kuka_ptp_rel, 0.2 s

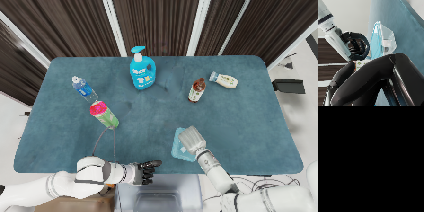R joints 56 -81 2 -115 -29 67 -74, 371 -169 75, -12 22 -97, 87 49 0, 0, tips -22 101 106, -45 107 135, -53 91 109, -55 90 77, -78 87 74. L joints -50 -103 -59 -100 -68 71 13, 283 -36 98, 48 -86 -16, -11 12 -99, 55, tips 12 88 129, 30 135 146, 25 93 80, 41 90 72, 60 84 65. Camera 257 -35 766, 40 -1 -91, -3 -100 0

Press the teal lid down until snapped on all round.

R: PTP_REL {A1 -0.25, A2 -1.05, A3 -0.21, A4 1.36, A5 -0.52, A6 -0.22, A7 0.29}
R: GRIP(0.0)
L: PTP_REL {A1 -0.05, A2 -0.02, A3 0.05, A4 0.02, A5 0.07, A6 0.02, A7 -0.04}
L: GRIP(62.0)
